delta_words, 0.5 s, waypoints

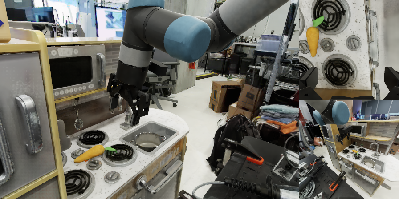R -61 232 488, -18 98 12, 70 21 -68, 85. Camera 541, 2 35 94, 100 -5 0

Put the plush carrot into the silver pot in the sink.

R left 106 down 130 away 61 cw 13 tipleft 2
